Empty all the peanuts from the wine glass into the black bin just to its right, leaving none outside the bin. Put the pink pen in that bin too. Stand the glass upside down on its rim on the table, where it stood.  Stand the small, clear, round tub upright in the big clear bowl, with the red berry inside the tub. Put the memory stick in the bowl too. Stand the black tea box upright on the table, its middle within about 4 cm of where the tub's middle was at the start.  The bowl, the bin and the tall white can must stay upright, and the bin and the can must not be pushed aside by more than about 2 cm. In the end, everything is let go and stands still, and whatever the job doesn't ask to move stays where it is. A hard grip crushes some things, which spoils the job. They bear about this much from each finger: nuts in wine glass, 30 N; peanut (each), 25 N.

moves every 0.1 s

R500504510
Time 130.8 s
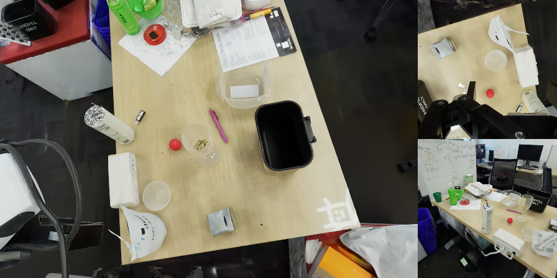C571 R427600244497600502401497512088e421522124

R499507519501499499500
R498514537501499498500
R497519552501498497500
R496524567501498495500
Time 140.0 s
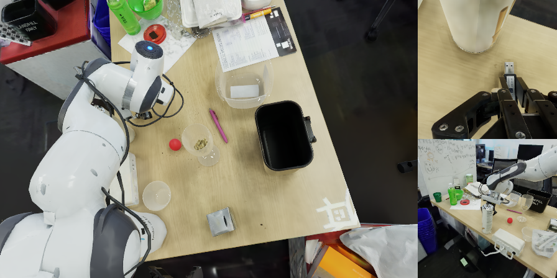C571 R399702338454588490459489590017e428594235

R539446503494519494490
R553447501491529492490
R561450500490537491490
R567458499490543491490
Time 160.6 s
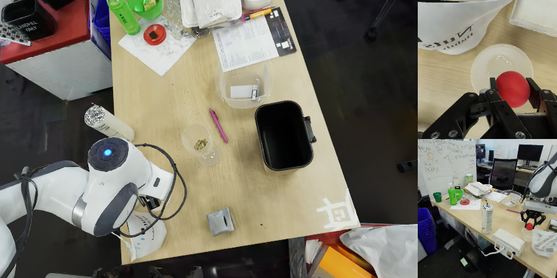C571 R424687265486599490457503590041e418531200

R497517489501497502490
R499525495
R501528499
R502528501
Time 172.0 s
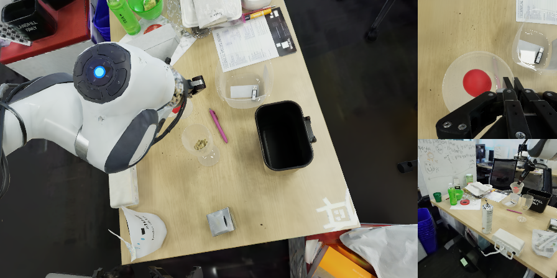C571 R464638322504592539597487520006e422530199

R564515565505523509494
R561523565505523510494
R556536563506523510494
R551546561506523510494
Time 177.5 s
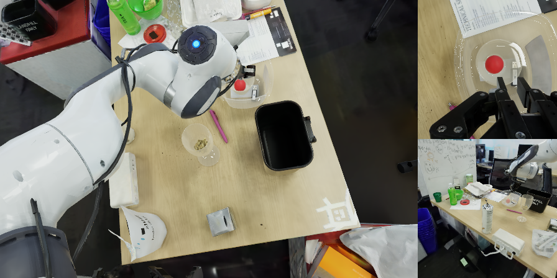C571 R489670348515593533599487490024e424571231

R449505472474471478511
R450510472473470478506
R454514474472469479511
R458516477472468480506
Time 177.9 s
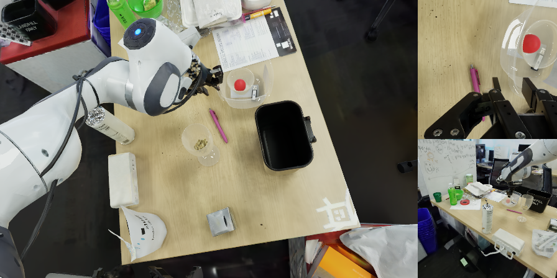C571 R470675340524596513592473528036e411570229

R467520483472468481512
R475524488472467482507
R490529496474468484509
R501533503475470486500
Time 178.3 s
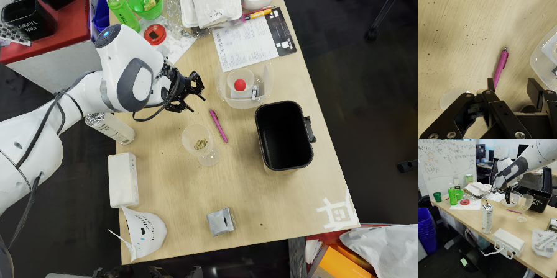C571 R459682332534594495574477564048e405574229

R511539508480475489500
R517544511484479492500
R520541513490486494500
R519535513494491495500
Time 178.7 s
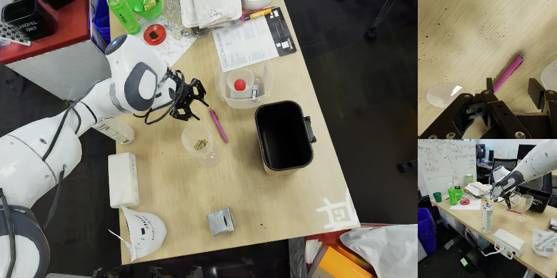C571 R461693331540591487559486580049e407585233

R514521514497495495500
R508510514499497496500
R503503513500498496500
R502500512500498496500
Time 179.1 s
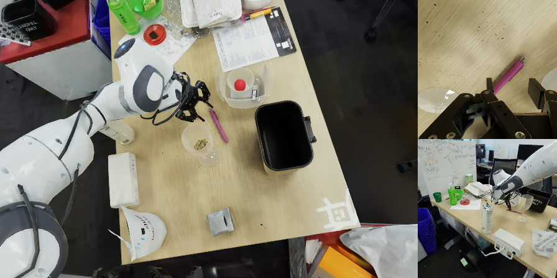C571 R463697332541590486557487581049e409589234

R502500510500499496500
R503501509500499496500
R502501510501499497500
R500500511
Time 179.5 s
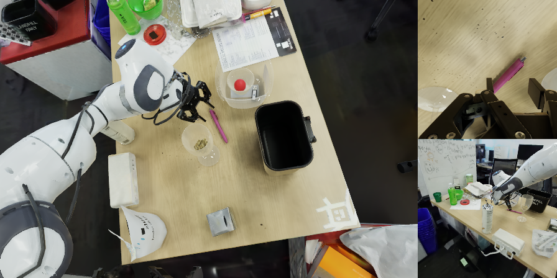C571 R465698332543589485556487582049e410591234

R498497511
R497495508
R498495505
R499497502
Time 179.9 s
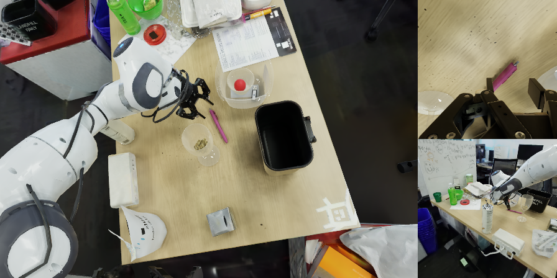C571 R464698334543589487555485582049e411593234

hold
R502499498
R501500498
R501500498
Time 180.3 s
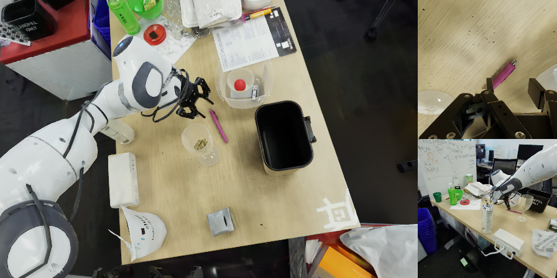C571 R464697334544589487556485582049e411593234

R500500498
R500500498
R500500498
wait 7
R502506498
R505512496
R507518496
R509523498
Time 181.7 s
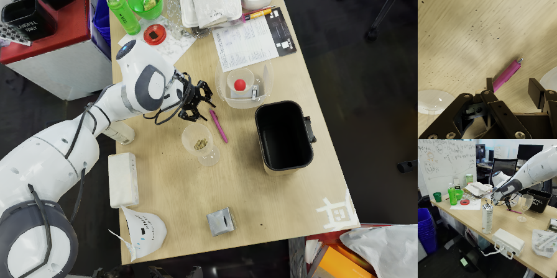C571 R466700332544589485556486581049e411593234

R508523501
R507522503
R505516505
R502510507
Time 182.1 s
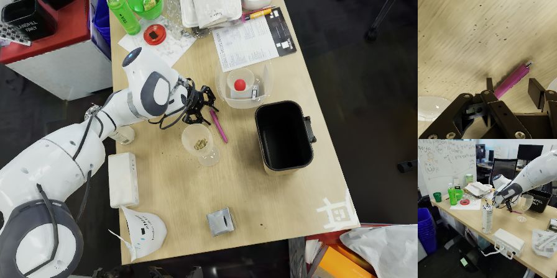C571 R468704330545588485556486582049e411596234

R500506508
R499505508
R499505508
R499505508
